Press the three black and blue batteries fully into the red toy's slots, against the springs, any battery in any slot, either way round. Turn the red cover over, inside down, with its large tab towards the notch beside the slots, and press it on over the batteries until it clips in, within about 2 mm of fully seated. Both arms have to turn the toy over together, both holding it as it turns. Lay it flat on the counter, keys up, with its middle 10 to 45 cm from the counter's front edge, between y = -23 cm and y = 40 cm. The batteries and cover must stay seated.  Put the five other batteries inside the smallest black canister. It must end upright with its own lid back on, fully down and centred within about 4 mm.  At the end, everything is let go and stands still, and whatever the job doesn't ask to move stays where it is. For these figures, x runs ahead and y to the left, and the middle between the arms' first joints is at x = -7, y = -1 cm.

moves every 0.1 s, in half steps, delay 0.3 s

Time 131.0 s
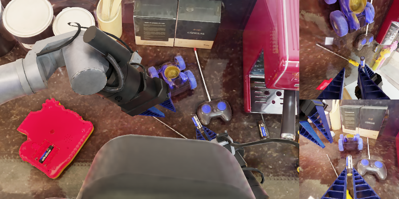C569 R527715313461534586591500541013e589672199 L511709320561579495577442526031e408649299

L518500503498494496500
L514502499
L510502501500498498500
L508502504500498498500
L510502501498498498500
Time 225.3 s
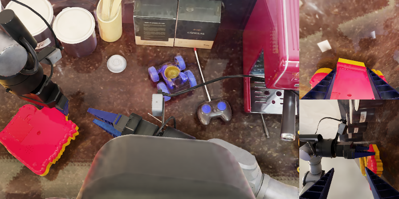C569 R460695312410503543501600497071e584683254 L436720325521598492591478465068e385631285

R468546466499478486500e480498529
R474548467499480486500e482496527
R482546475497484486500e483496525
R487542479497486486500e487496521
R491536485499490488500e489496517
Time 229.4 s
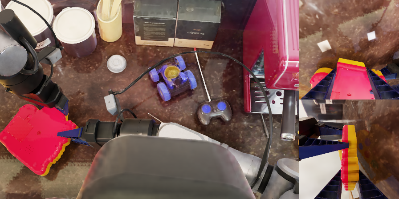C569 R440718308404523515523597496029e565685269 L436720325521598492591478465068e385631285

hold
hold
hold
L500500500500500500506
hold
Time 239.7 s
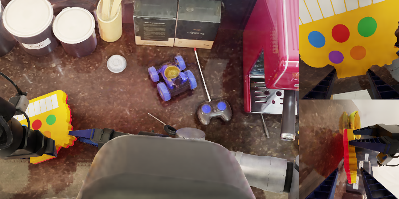C569 R450716306404523515477403503051e577678271 L431721295522597501597478506067e374615263

R514486499 L504510500499502510500
R512486499 L504508498499502510500
R510488499 L504508498501502510500
R510490501 L504508498500502508500
R506492502 L504504498
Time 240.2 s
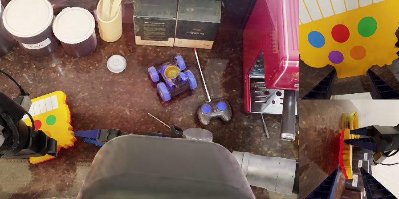C569 R453714305404523515478403503051e580676270 L431723295514599501599486507067e375618266

R504492502 L504502498498500504500
R502490500 L502504498
R504488502 L502504498500502504500
R504488502 L502504498500500506500
R504488502 L502504498498500506500
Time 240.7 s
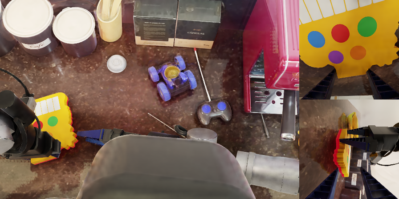C569 R455712305404523515477403503051e583675270 L431724295509600500599491506067e376621269

R504488502 L504504498498502506500
R504488502 L502504500
R504490502 L502504500500502504500
R504490502 L500504500500500506500
R504488502 L500504498500500506500
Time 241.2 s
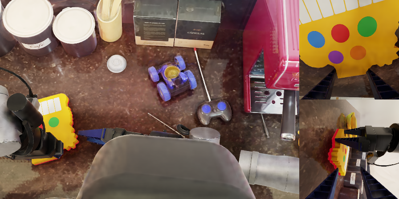C569 R456710305404523515477403503051e584674270 L431726295504600500600496506067e377624272

R502488502 L500504498498502506500
R500492502 L502502496
R500496502
hold
hold
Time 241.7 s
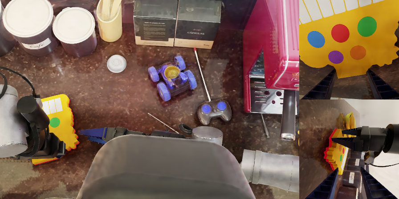C569 R457708305404523515478403503051e585672271 L431727295500600500600500505067e378625275

hold
hold
L500500500500500500519
L500500500500500500519
L500500500500500498513
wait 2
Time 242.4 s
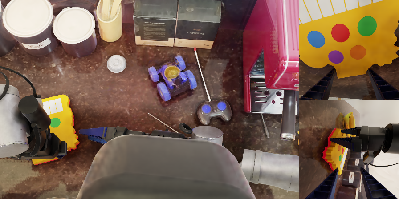C569 R457708305404523515478403503051e585672271 L431727295500600500600500505084e378626275

hold
hold
L500462506
L501422510
L503402522
L503402520
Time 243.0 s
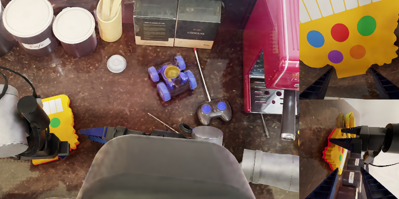C569 R457708305404523515478403503051e585672271 L431724294500600498600500506086e378623274

L503442514
L502482508
hold
hold
hold
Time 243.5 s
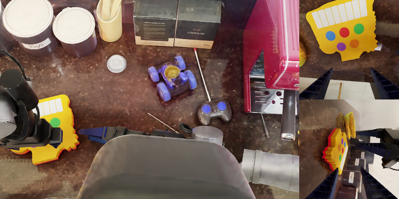C569 R457708305404523515478403503051e585672271 L431707298501600499600499506086e377615271

hold
hold
hold
hold
hold
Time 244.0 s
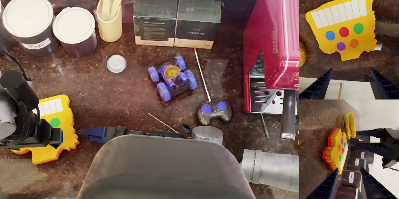C569 R457708305404523515478403503051e585672271 L431707298501600500600499506086e377615271

hold
hold
hold
hold
hold
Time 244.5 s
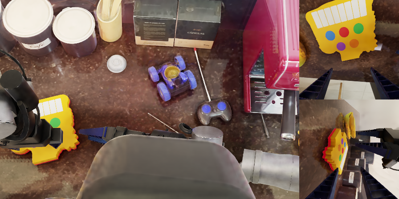C569 R457708305404523515478403503051e585672271 L431707298501600500600499506086e377615271

done
